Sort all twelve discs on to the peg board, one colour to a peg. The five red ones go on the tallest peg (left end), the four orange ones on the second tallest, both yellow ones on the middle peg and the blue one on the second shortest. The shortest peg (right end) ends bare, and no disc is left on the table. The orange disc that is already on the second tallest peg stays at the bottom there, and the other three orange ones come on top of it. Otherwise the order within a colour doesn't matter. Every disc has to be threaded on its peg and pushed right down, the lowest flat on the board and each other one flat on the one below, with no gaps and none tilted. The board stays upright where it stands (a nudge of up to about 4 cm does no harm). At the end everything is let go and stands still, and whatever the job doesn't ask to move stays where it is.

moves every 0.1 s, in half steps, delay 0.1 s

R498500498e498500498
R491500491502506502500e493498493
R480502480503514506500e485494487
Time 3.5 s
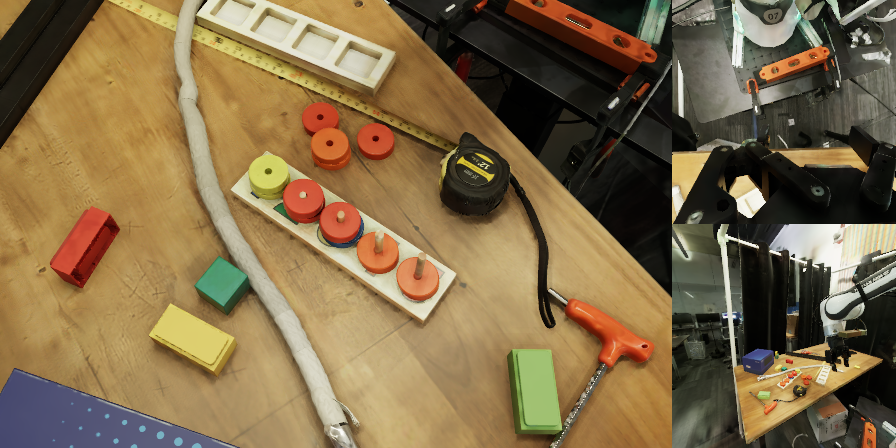C563 R541596379532593518553498416081e604493443

R465502465505522512500e474490476
R450502448507532517500e463488467
R440504433510538519500e452484456
R431506422510544523500e441484445
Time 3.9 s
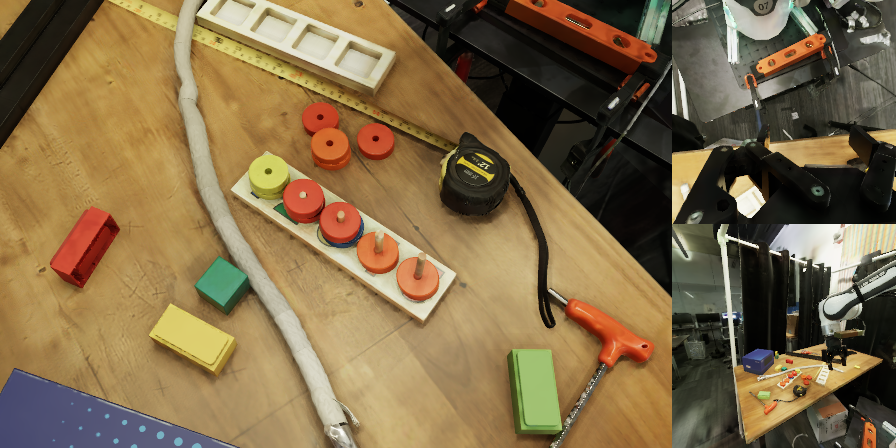C563 R537596374529595515542502409081e601492440

R423510411512550525500e433484434
R418514403512554525500e428486428
R415516396510558525500e425490421
R413520388508560525500e423494417
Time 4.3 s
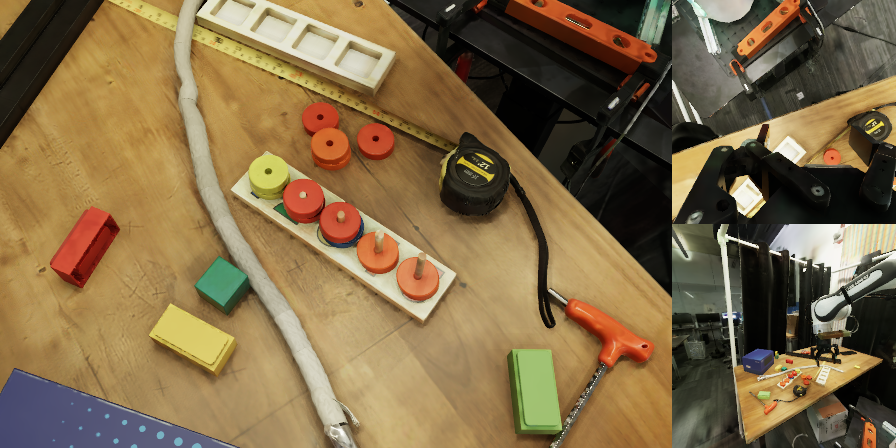C563 R527598361521597512516509402081e594490433

R414524384508560527500e423498413
R416526380506562525500e423504411
R422530379502562524500e427508411
R428532379500560522500e431512414
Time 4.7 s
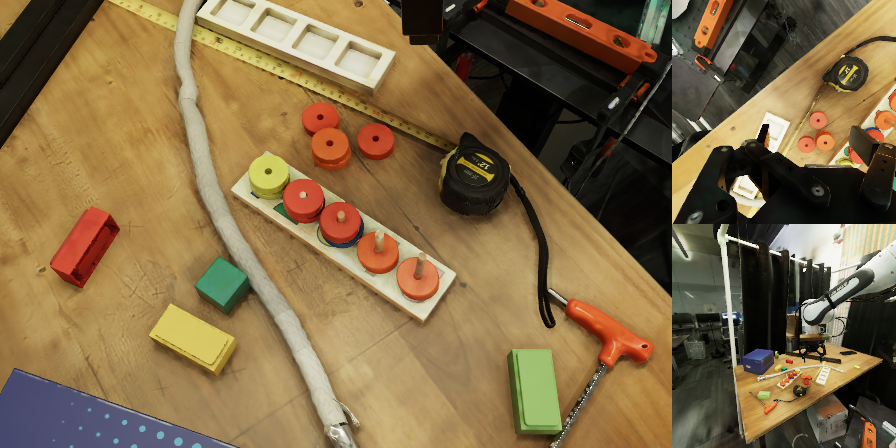C563 R516601345512599508484510402081e584490422

R434532384498556520500e437516418
R441532391496554518500e440520423
R447530397497548516500e448520429
R454526408495544514500e455520438
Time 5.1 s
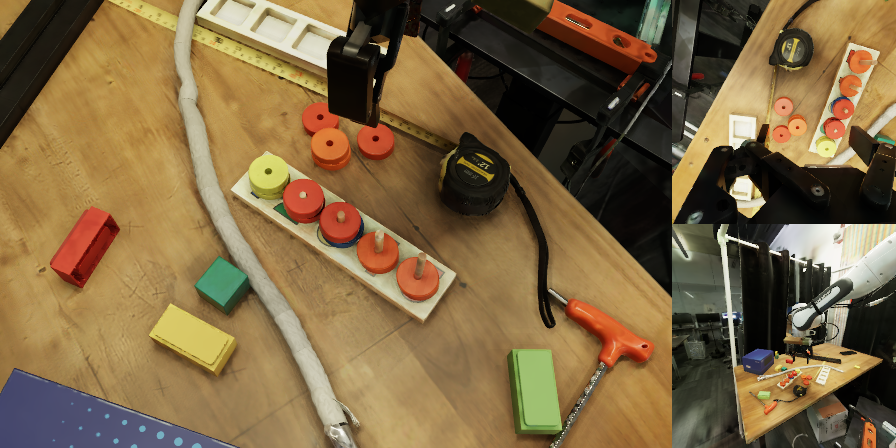C563 R508606329505600503457505410081e577492412

R463522420495536512500e462520447
R469518437495530510500e472516457
R474512458497520506500e481512470
R478504476499512506500e488508481
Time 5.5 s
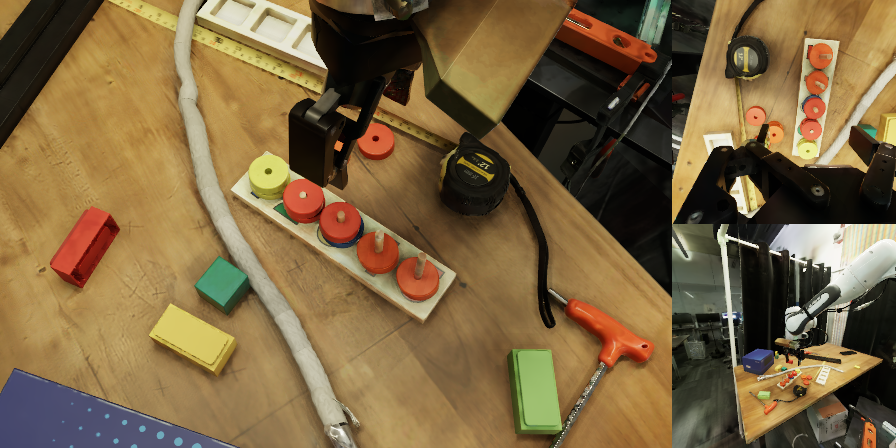C563 R505609319502600500444501417081e572494406

R481500486500508504500
R485498493500506504500
R488498495
R488498495
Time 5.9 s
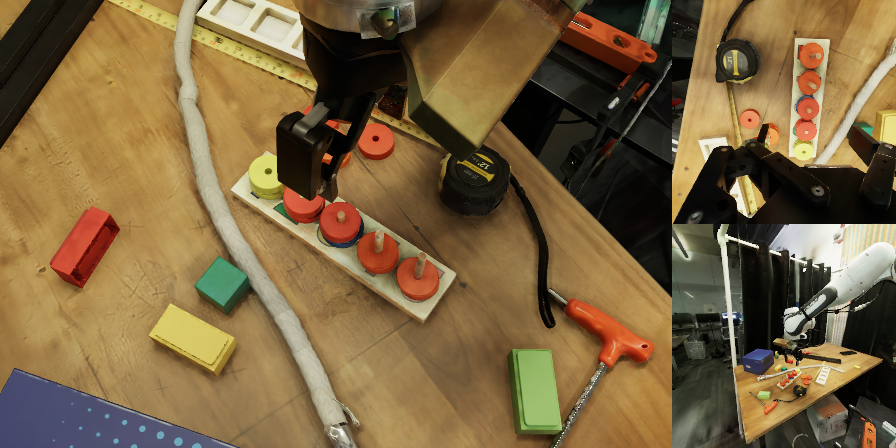C563 R504610318502600500442501419081e571494405

R490498495
R490498495
R494500497
R496500498
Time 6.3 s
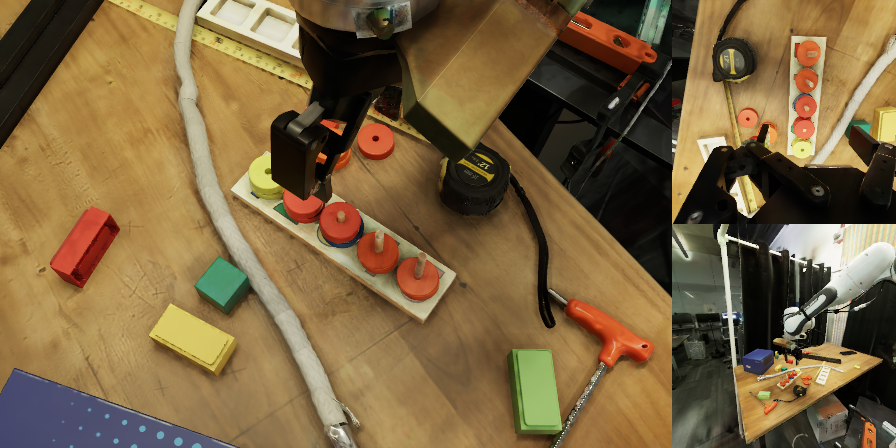C563 R503609318501600500441500420081e571495404

hold
hold
hold
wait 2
R511508491500498500485
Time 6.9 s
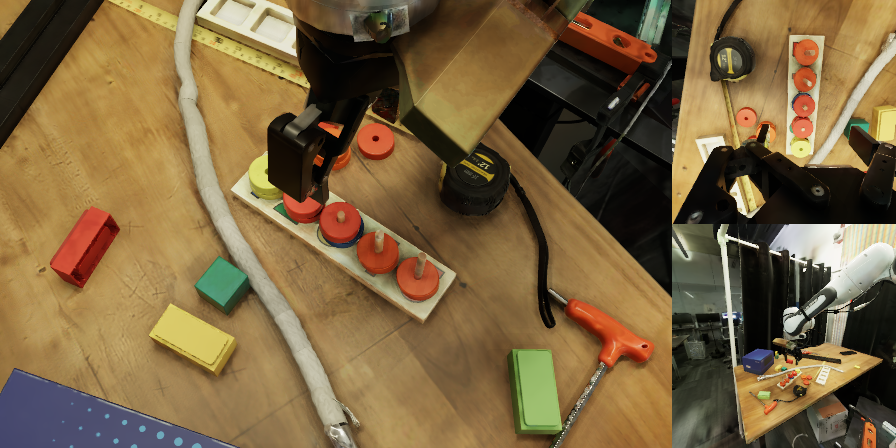C563 R503609318500600500441500420081e571495404

R522514482500498500485
R550536456500500500487
R574554436
R582572431
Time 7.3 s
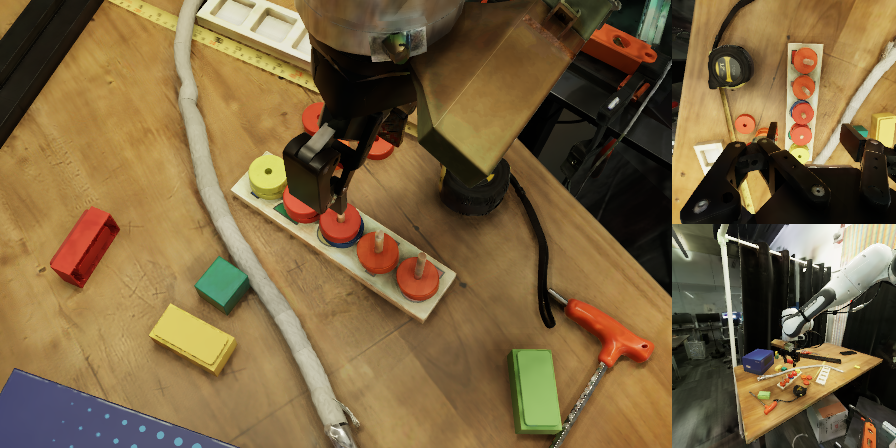C563 R508612313500600500441500420066e571496401

R578584434
R552588458
R528588480
R508580497
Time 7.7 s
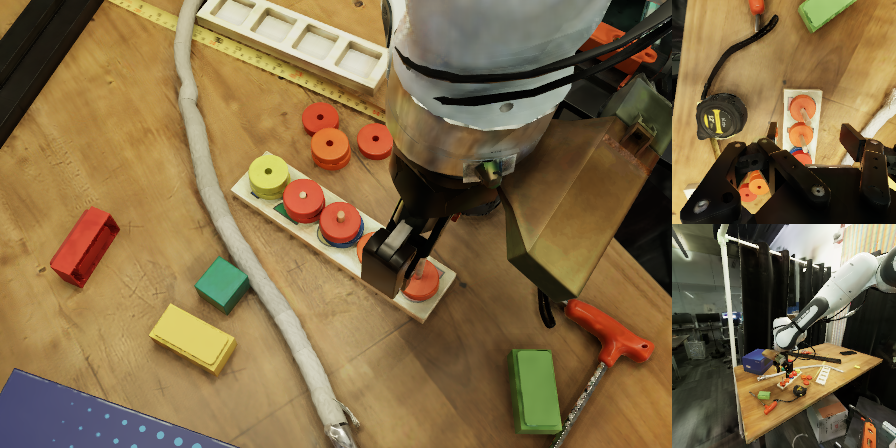C563 R518625304500600500441500419066e569499394

R502570504
R502550504
R501532506
R501514506
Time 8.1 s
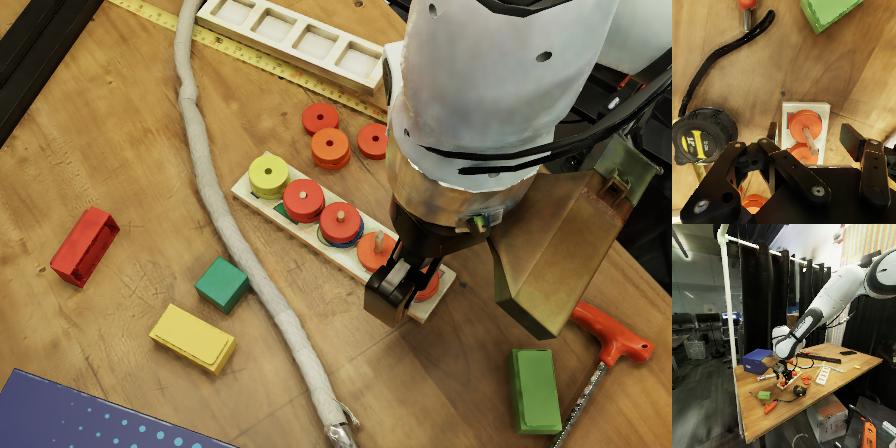C563 R518634304500600500441500419066e566502390

R501504508
R501498508
R501498508
R501498508
R503498508
R503498508
R503498508
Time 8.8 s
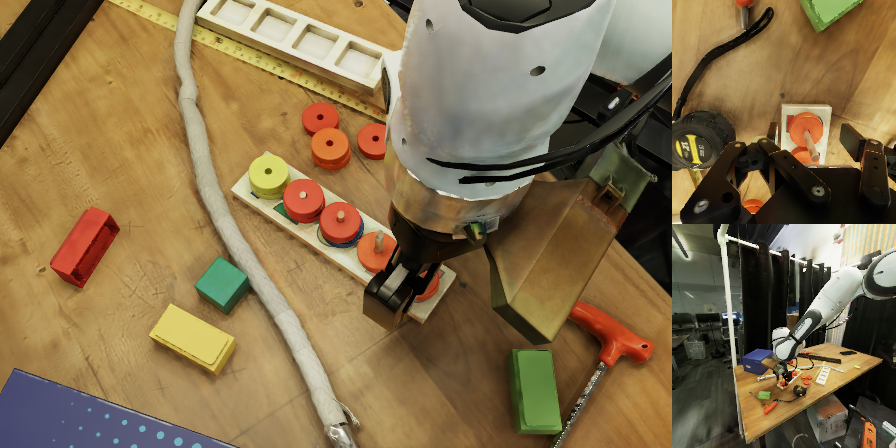C563 R517635304500600500441500419066e566502389

R503496506
R504496504
R504494502
R504494502
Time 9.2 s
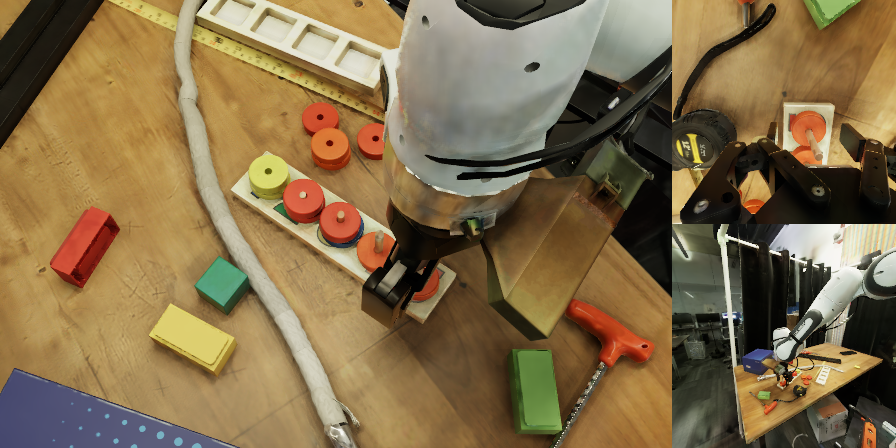C563 R518635304500600500441500420066e566502389

R502496500
hold
hold
hold
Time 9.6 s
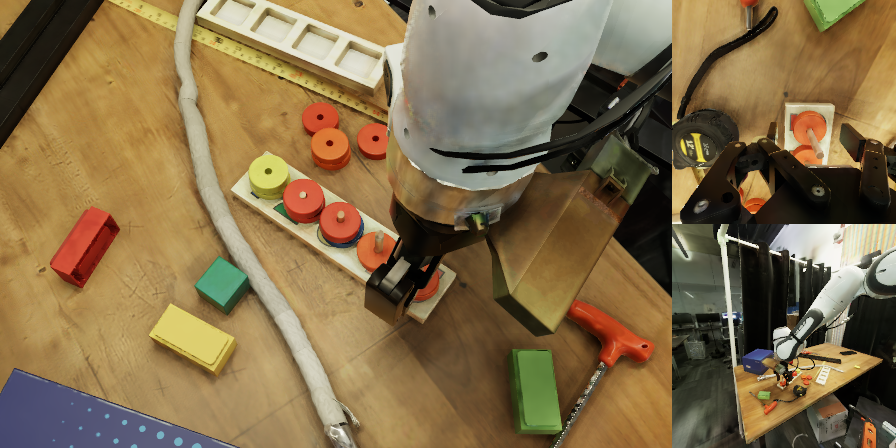C563 R518634305500600500441500419066e566502390

hold
R500502500502498500460
R500502500502498500460
R500502500500500500462
R500502500500500500472
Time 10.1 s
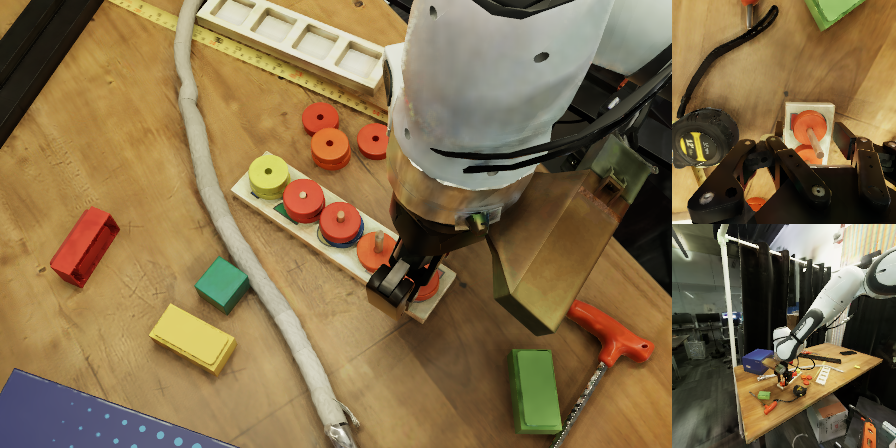C563 R518634305500600500441500419044e566502390

R500502500500500500481
R500502500500500500489
R500502500500500500489
R500502500500500500489
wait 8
R500502500
R500500500
R502490500
R502478502
R502446500
R502414500
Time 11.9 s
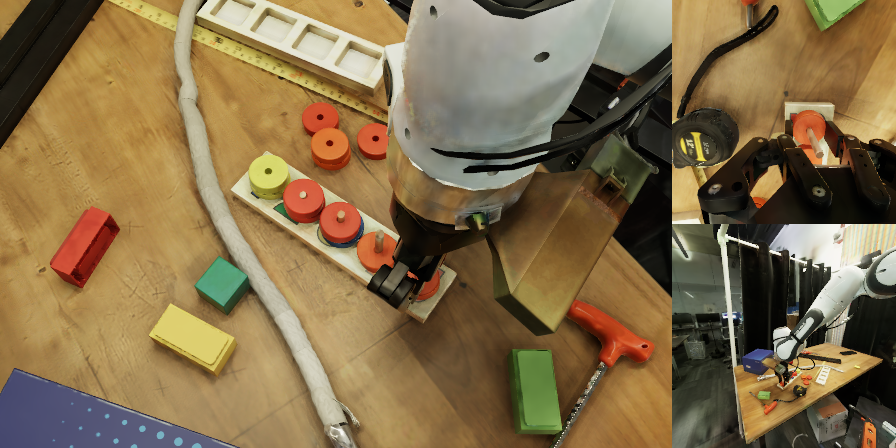C563 R518634304500600500441499419035e567501391

R504398502
R504396502
R504422504
R501450506
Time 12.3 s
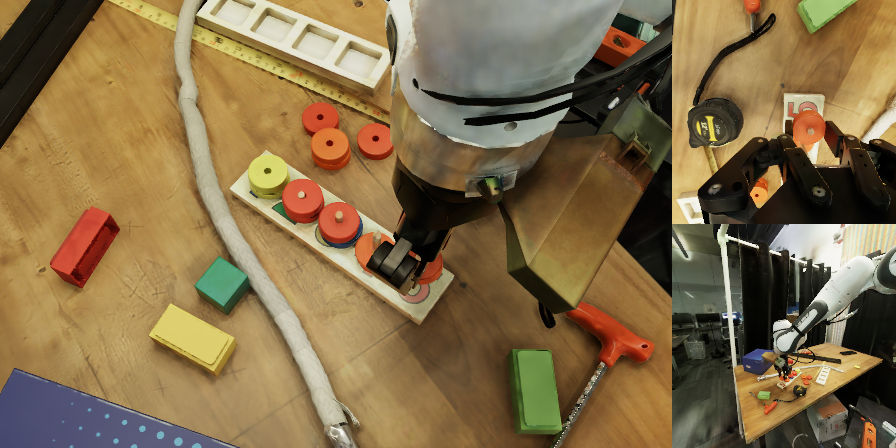C563 R517622304498600499441498419035e569498395

R482472521
R461484535
R453490538
R455492538503498494490
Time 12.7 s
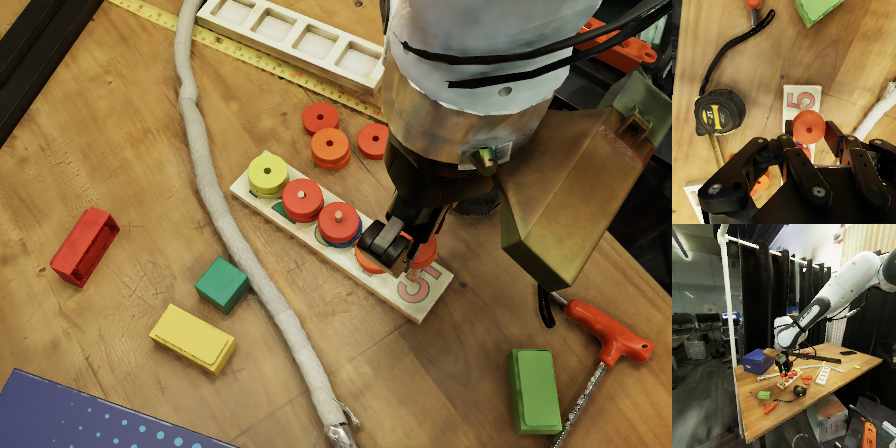C563 R513620307498600499440498420035e570497397

R474506526503496494490
R491518513503496494490
R504520504503496494490
R504518498500496496490
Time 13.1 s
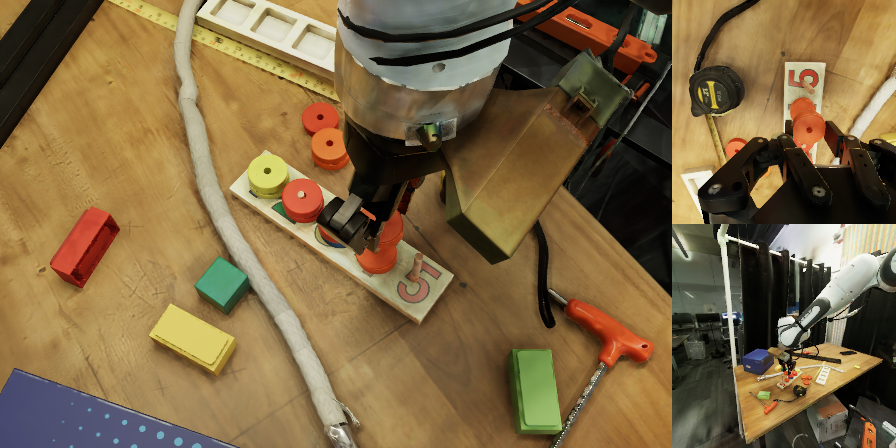C563 R509622311499600501439500421035e568498397

R500510496498496496490
R501502494498496498490
R499498492496496498490
R499496492496496498490
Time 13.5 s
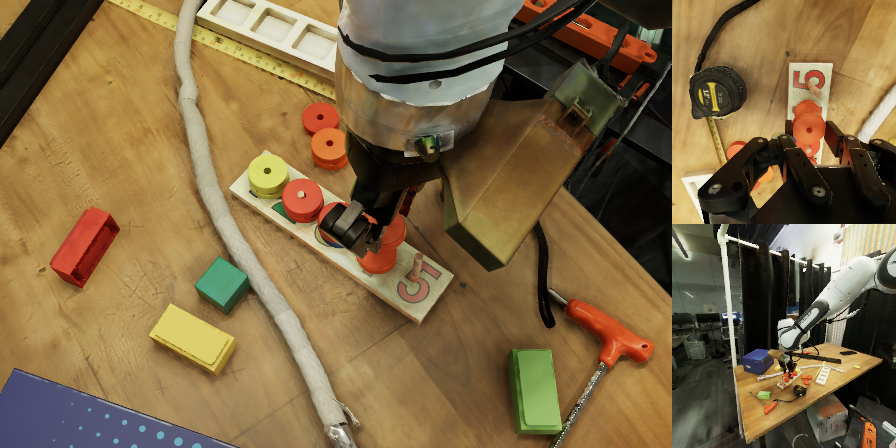C563 R510624311499600502439501421035e568498396

R499496492496496498490
R499496492496496498490
R499496494
R498496496
R498496498
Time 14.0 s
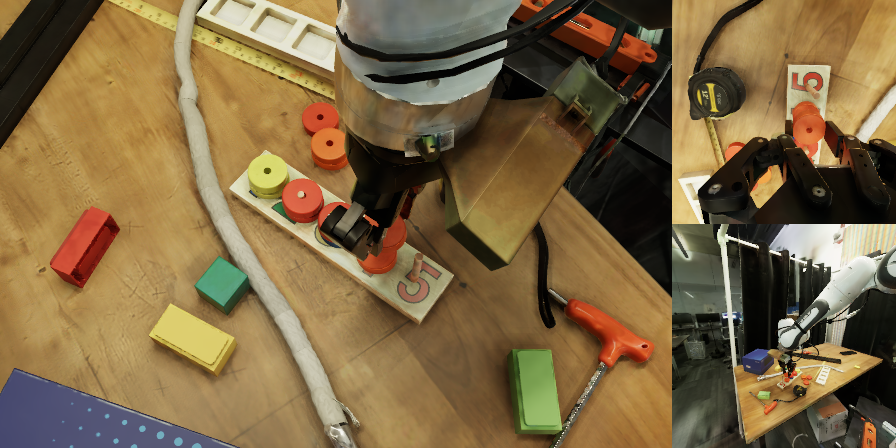C563 R510624311500600500440500420035e568498396

R498496498
R498496498
R498496498
hold
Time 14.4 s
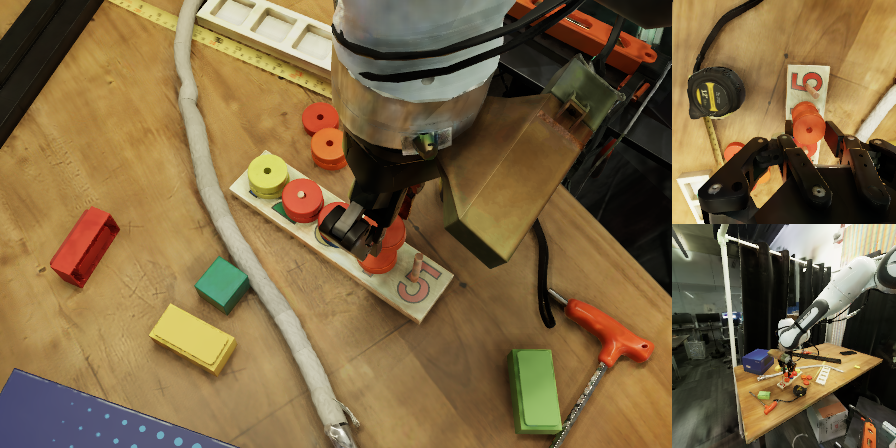C563 R510624311500600500441500420035e568498396

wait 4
R500504502
R498506502
R498506502
R498508502
R498508502
R500508500
R500510500
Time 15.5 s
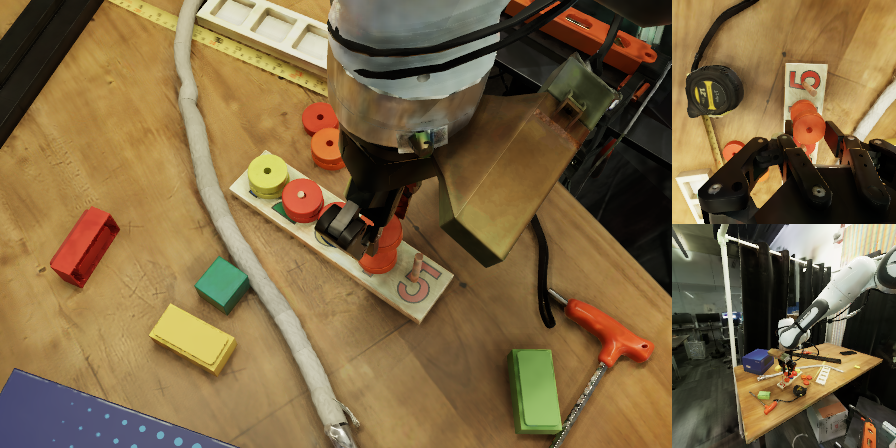C563 R509623311500600500440500420035e568498396

R500510500
R500510500
R500506498
R498504498
hold
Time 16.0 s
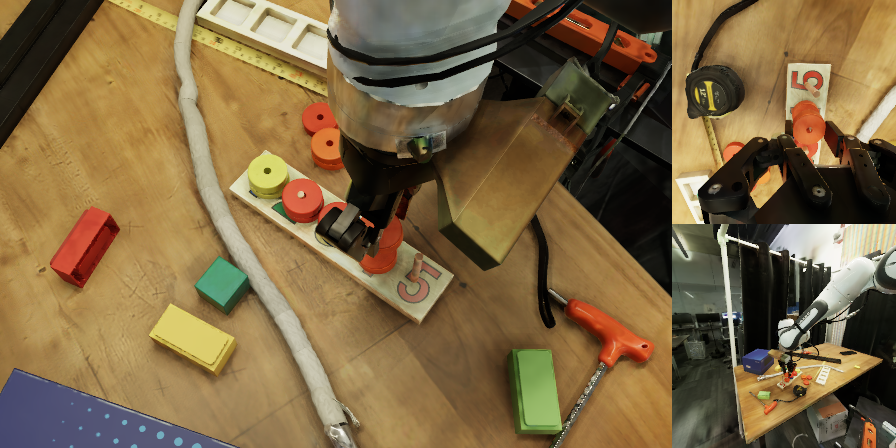C563 R509625311501600500440501420035e567499396

R498502498
R498502498
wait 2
R498502498
hold
R498504498
hold
R500504500
hold
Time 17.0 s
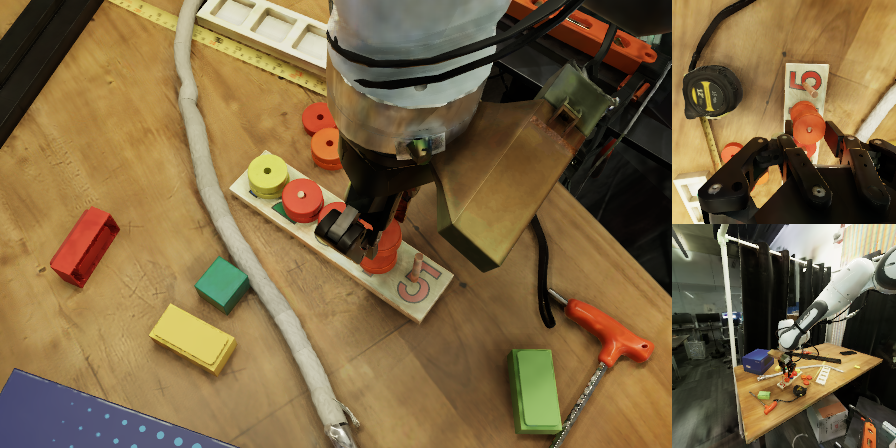C563 R509625310500600500441500420035e567499396

R500500500
R500500500
hold
R500500500
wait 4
R500512502
R502524502
R502532502
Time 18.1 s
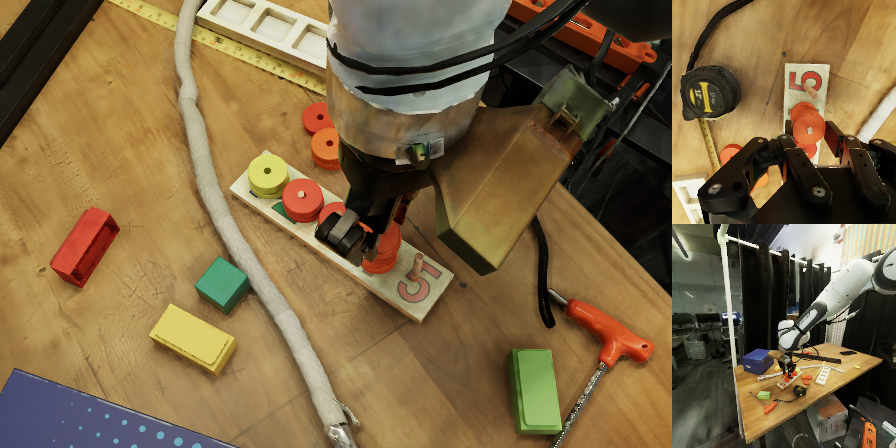C563 R509627310500600500441500420035e566499395

R502536504
R502530504
R502524504
R502514504
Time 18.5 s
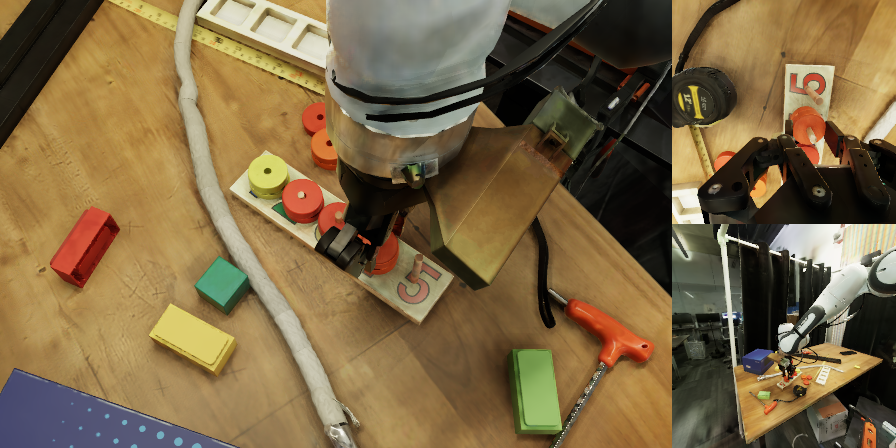C563 R509631310501600500441500420035e565501393

R502506504
R501502506
R501502506
R501502506
R501502506
R501502506
R501502506
R501502506502500500530
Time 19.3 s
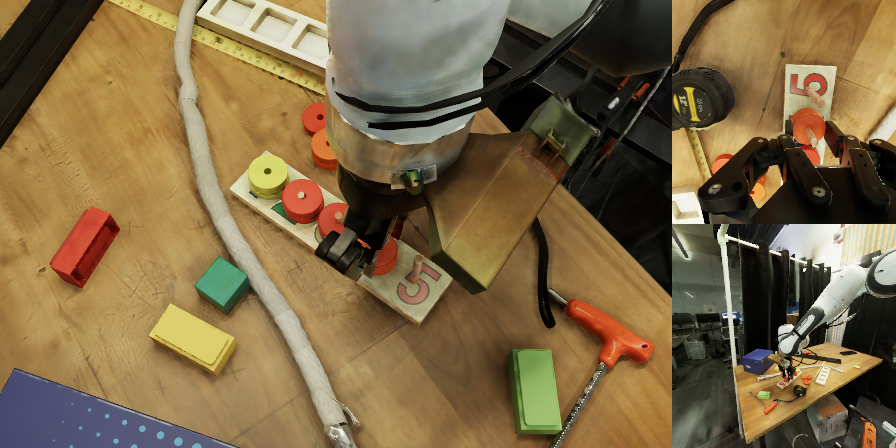C563 R509632310500600500441500420035e565501392

R501500506502500500530
R501500506502500500530
R500498500500500500521
R498494498500500502512
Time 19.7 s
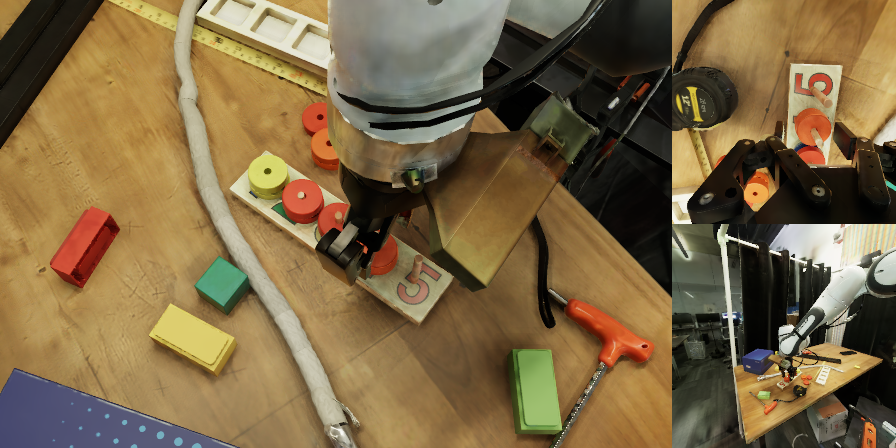C563 R509633311501600500440501420063e565501392

R498494496
R498494498
R500494498
R500494498
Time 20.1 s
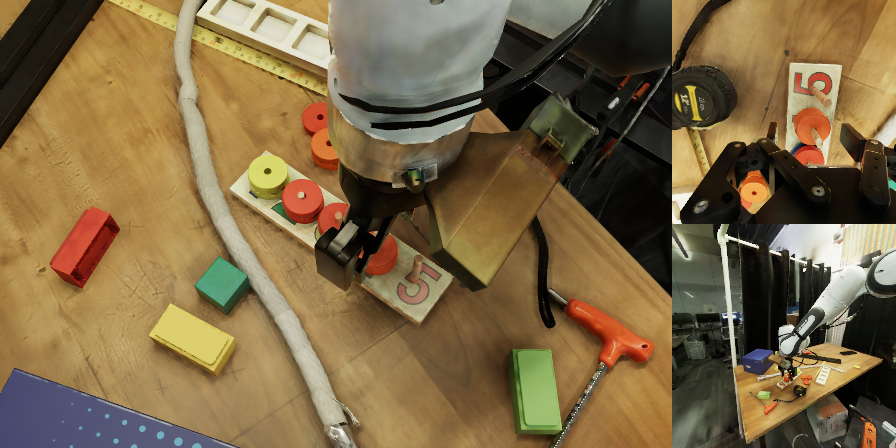C563 R509633311500600500441500419066e565501392

R500494498
R502496498
hold
hold
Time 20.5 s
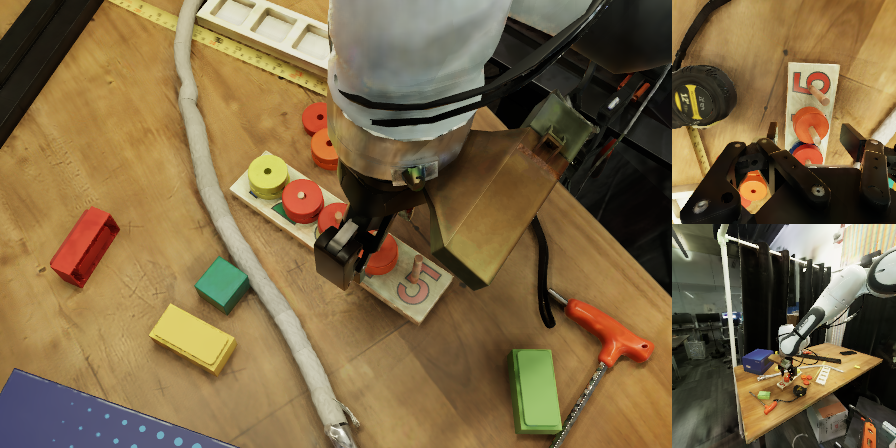C563 R509632311500600500441500419066e565501393

R502488500
R502476500
R498468504
R497462508
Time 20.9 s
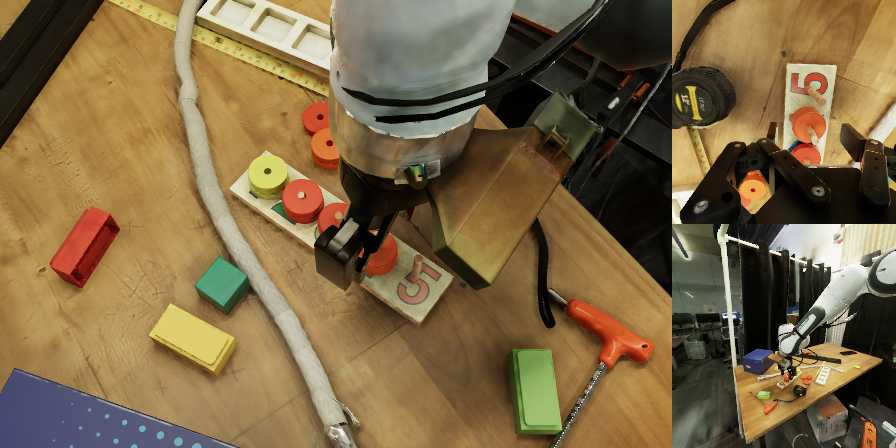C563 R509630310499600499441499420066e566500394

R478472524
R457482538504502496500
R452496542
R454502540504500496500
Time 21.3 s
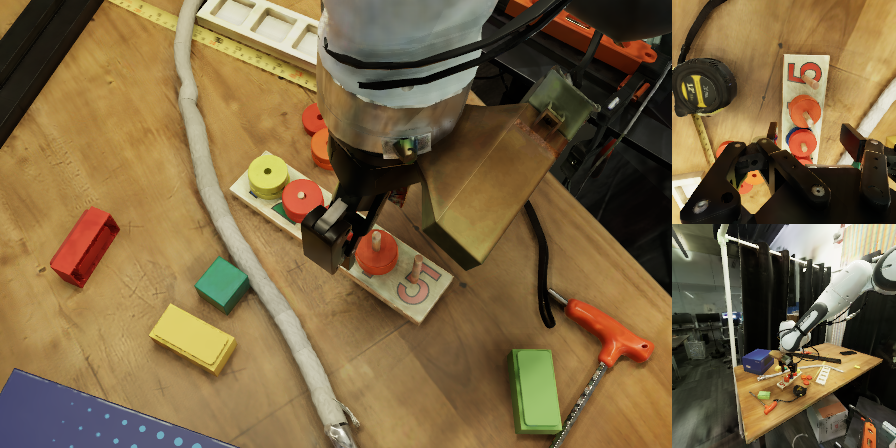C563 R505627313498600499439498421066e566499396

R472518528
R487532515
R495538508502496496500
R498542504502496496500
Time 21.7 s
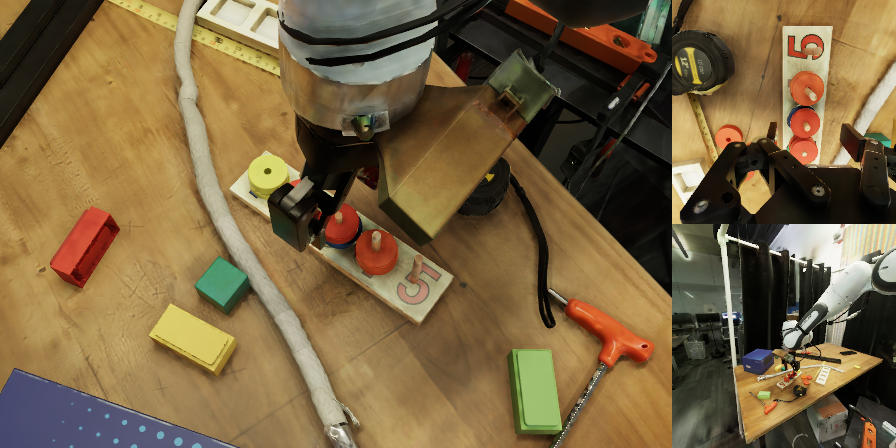C563 R501628316499600500438499422066e565499396

R496534502
R494526499
R492518497
R492514497
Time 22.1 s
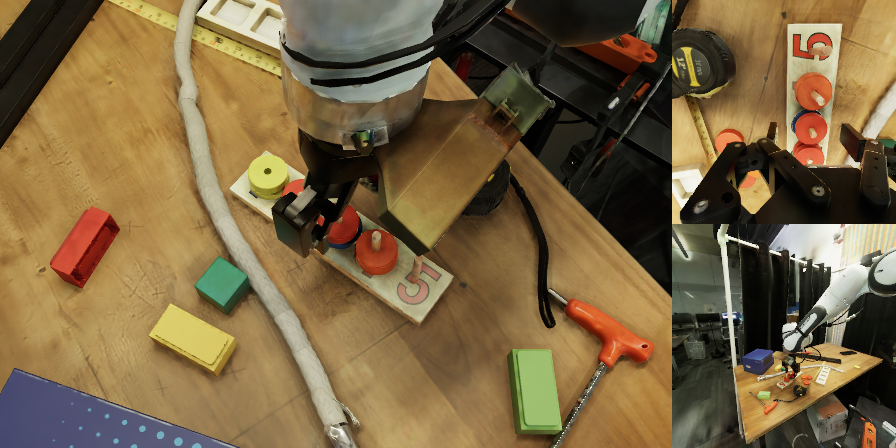C563 R502631317499600501438500422066e564500394

R492510497
R494508497
R496504498
R498500496
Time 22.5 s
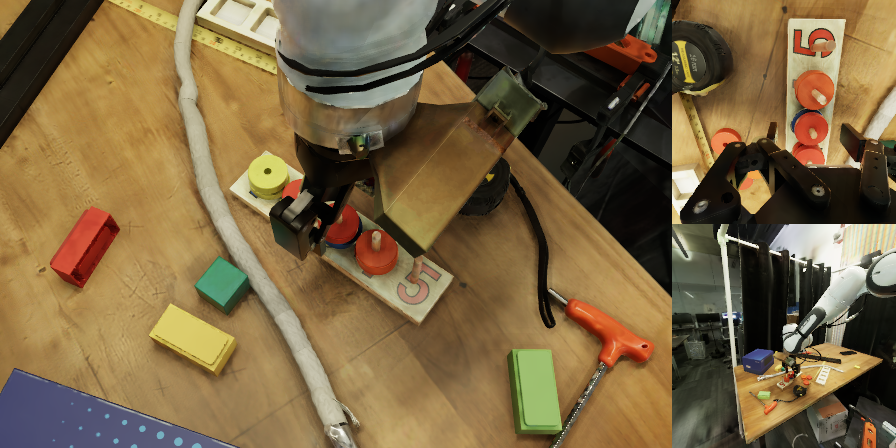C563 R501632317499600501439500421066e563501394

R501498494
R503498494
R504498496
R504500498
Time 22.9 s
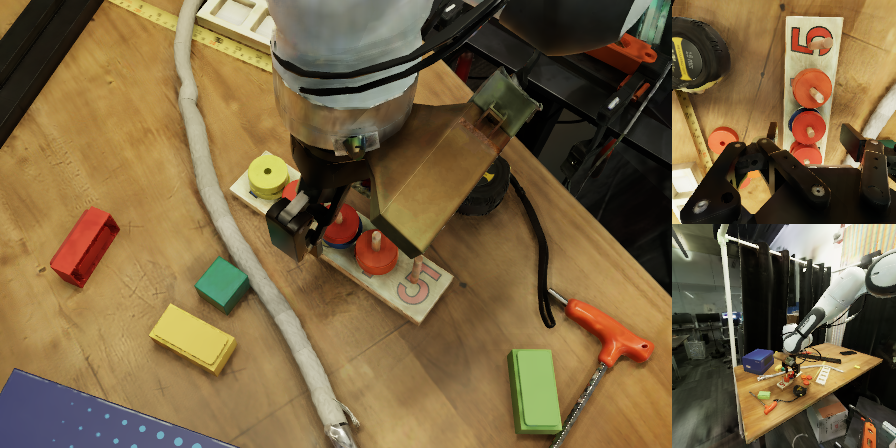C563 R500632316499600501439500421066e563501394

hold
hold
hold
hold
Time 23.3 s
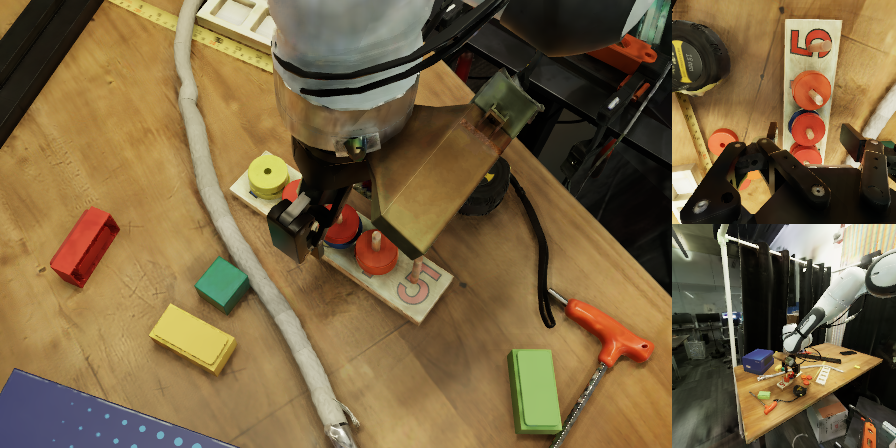C563 R501632316500600500439500421066e563501394

R502500502500500498460
R502500502500500498460
R502500502500500500461
R502498502500500500471
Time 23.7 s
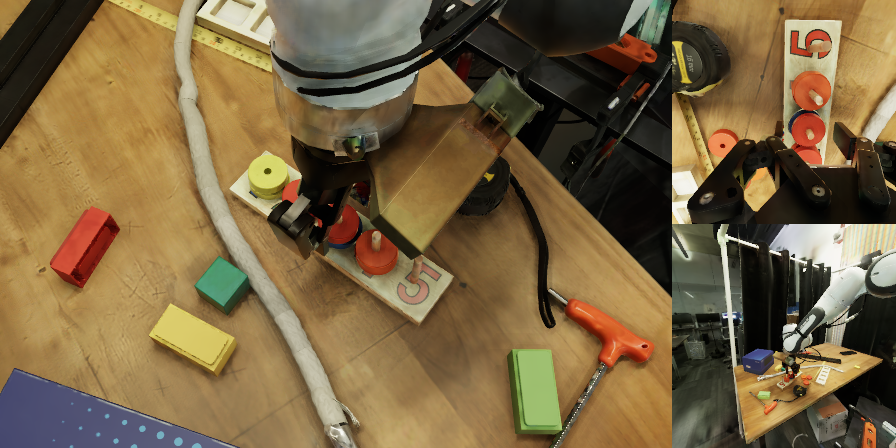C563 R501632316500600500439500421044e563501394

R502498500500500500481
R502498502500500500489
R502498502500500500489
R502498502500500500489
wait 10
R502486502
R504476504
R504446504
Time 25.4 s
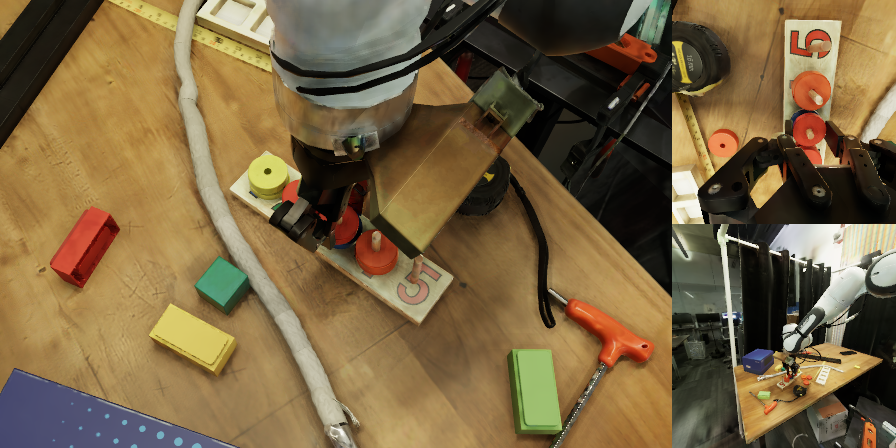C563 R501632316500600500439500421035e563500395

R504420504
R508420497
R513428491
R539454467
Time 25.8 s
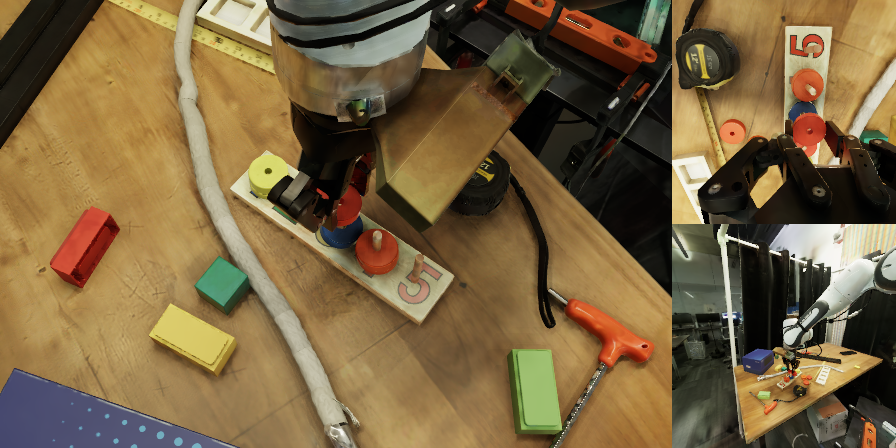C563 R502621316500600500439500421035e567498398

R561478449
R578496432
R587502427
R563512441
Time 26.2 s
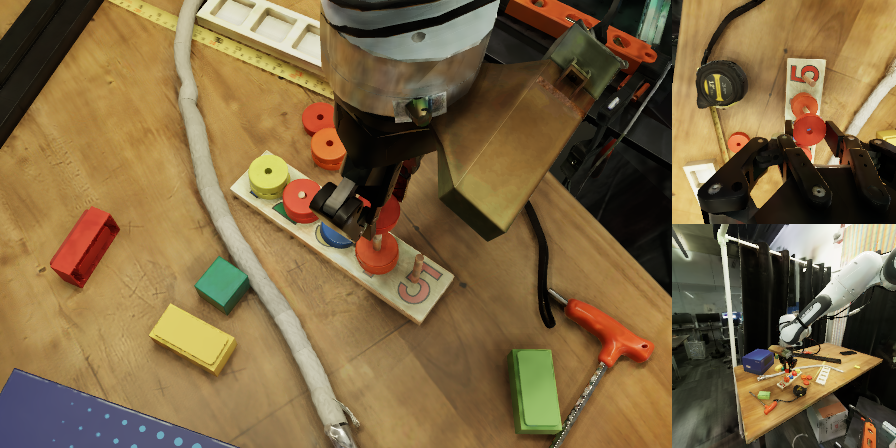C563 R512618309501600499441500419035e569497399

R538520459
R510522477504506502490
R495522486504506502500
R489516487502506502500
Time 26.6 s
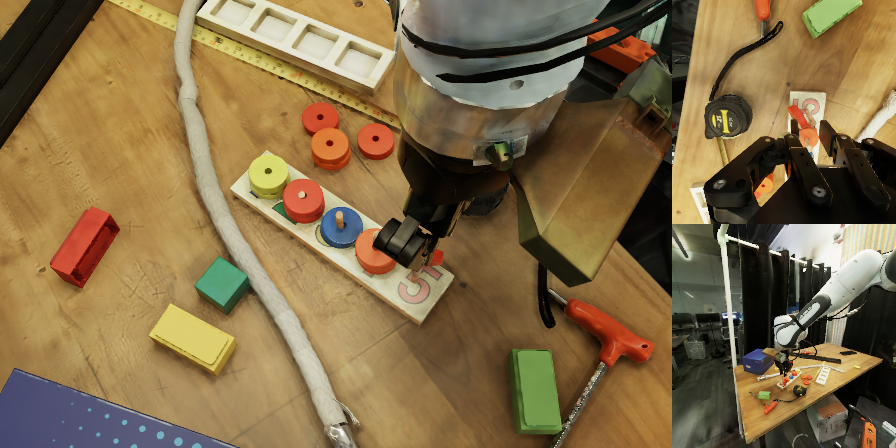C563 R519620306501600500441501419025e571497397

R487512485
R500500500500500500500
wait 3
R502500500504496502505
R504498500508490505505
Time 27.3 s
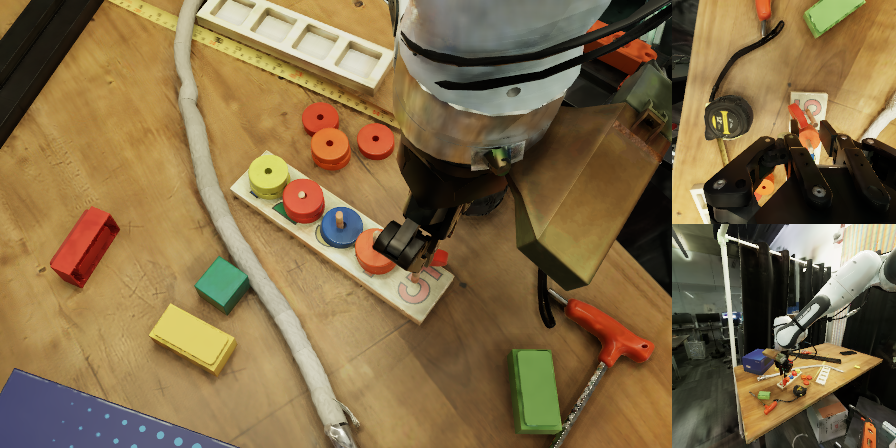C563 R519620306502600500441501419025e571497397

R510496499515480509500
R514494497523470514500
R517496491529462519500
R517500487532456521500
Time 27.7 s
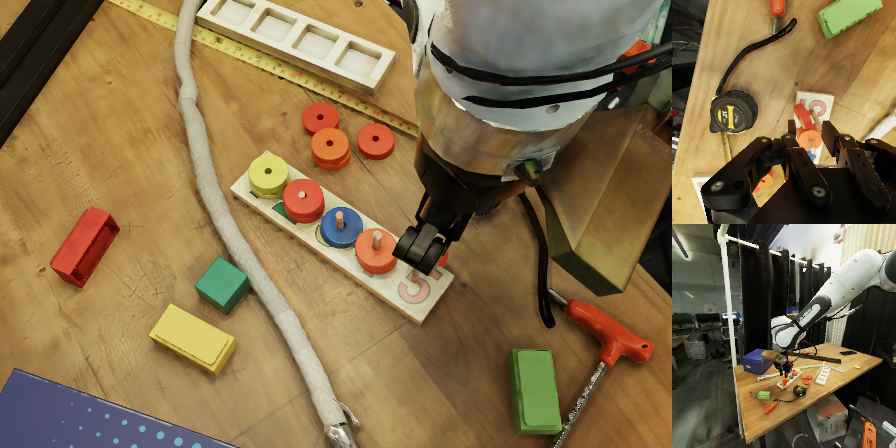C563 R521619307496600508451505413029e572497396

R517506485536452521500
R516512483538452523500
R512518483536454521500
R508520483534456519500
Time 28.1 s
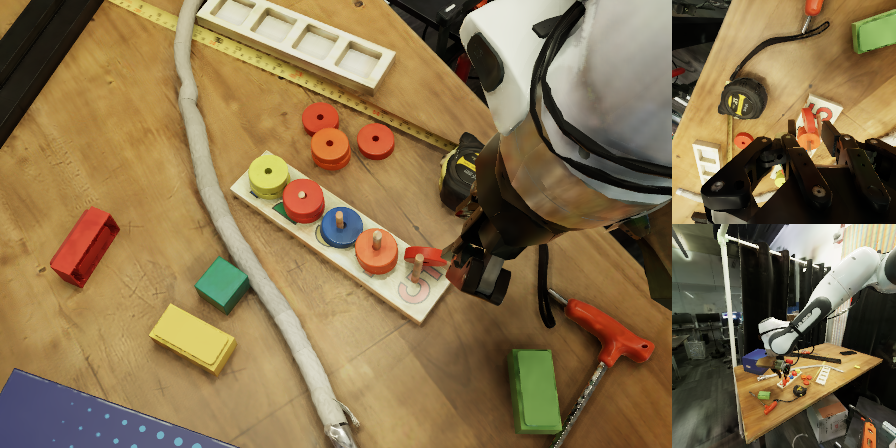C563 R526619306482596523471517406029e573499392

R501518484527464514500
R497514486521472512500
R491508487513482509500
R489504489509488507500
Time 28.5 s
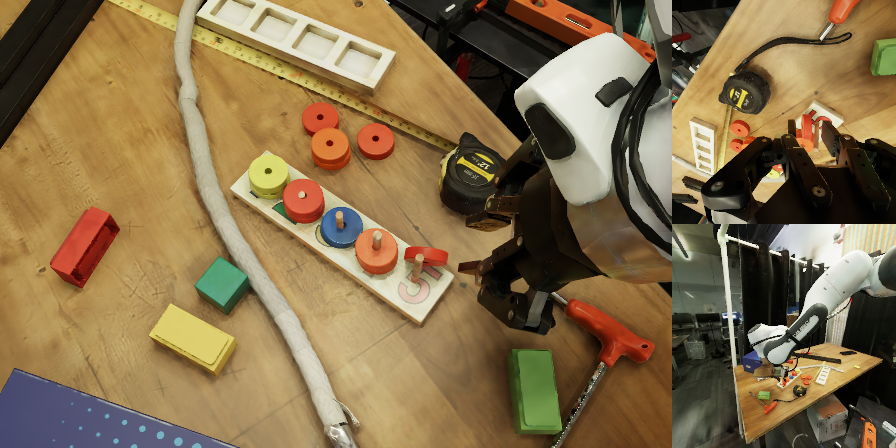C563 R527622305473591530483526405029e574501387

R489502491506492505500
R491502491504494502500
R493502491504496502500
R493502491504496502500
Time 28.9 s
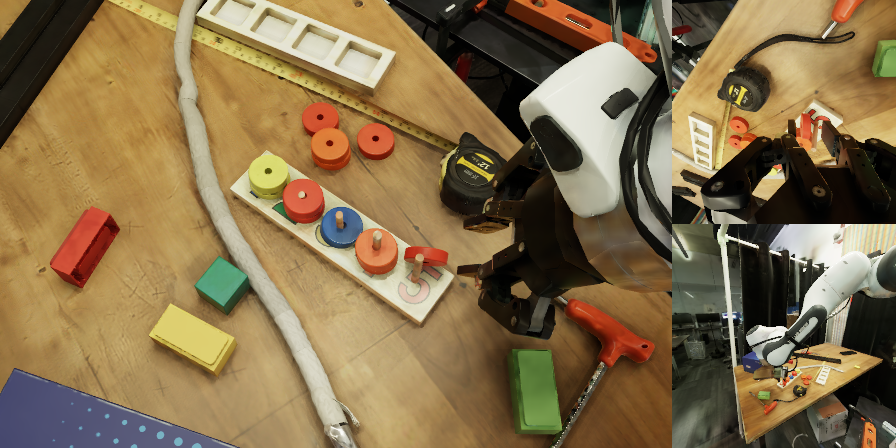C563 R527622305471591530484527405029e574502386

R493502491
R497502494
R498502496
hold
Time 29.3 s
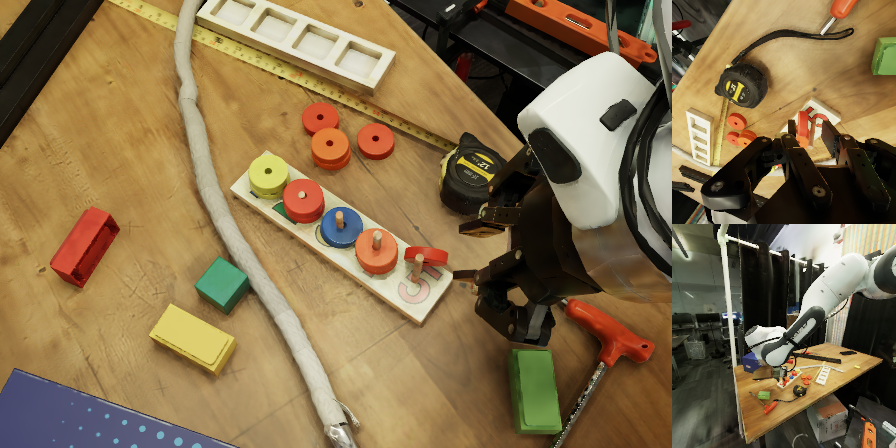C563 R526622304470590531486528405029e573502385

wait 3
R500502504
R498504504
R495512508
R493518509
R491526513
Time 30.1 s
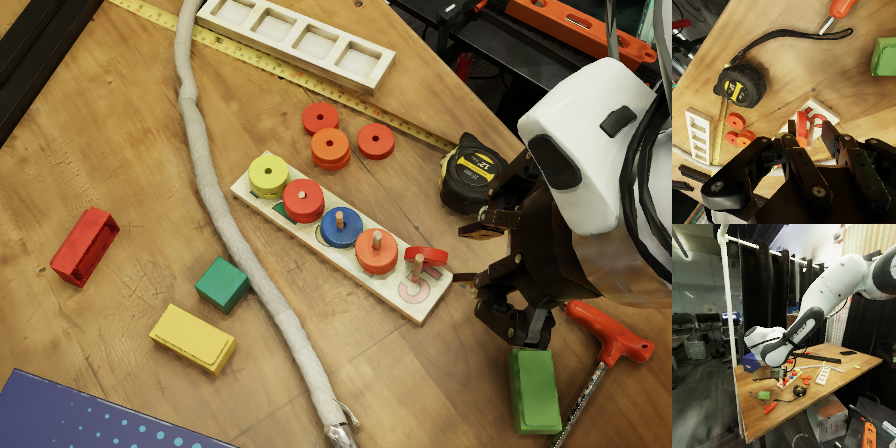C563 R526623304470590532486529405029e573503384

R489532515
R489536515
R489540513
R489538511494500499500
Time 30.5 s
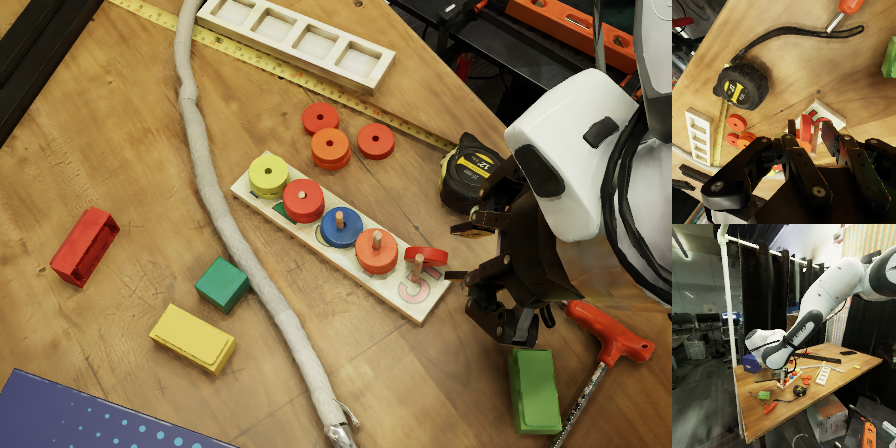C563 R525626306470589534486531406029e572504383

R489536509494500499500
R491530507492500499500
R492524505492502499500
R494518505492502499500
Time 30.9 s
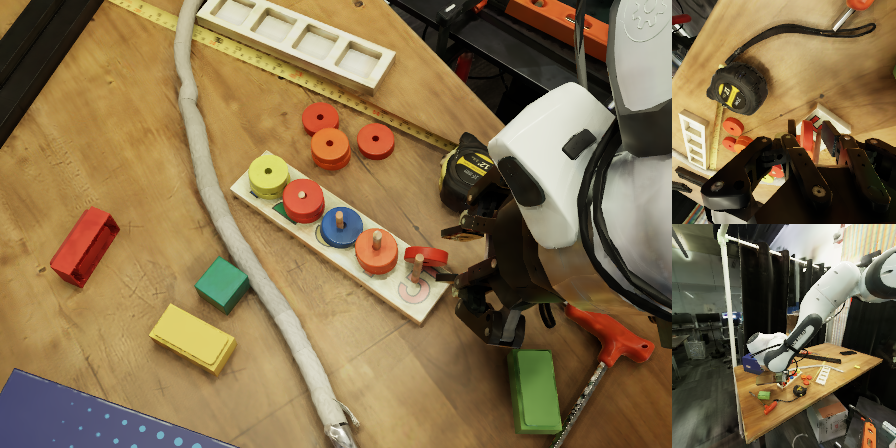C563 R524630307470589534487531406029e572505382

R496514504492502501500
R496510502492502501500
R498510502492502501500
R498510502492502499500
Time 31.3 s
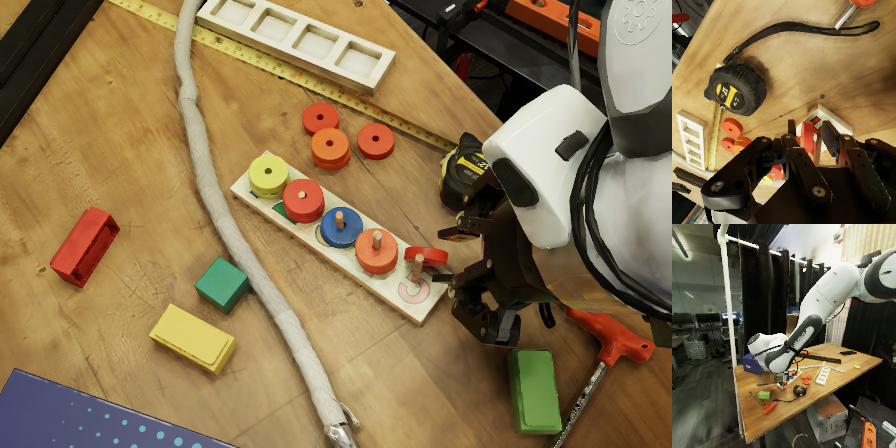C563 R523630307470589533487531406029e571505382

R498510502492502499500
R498508504494504499500
R500502504
R502498504
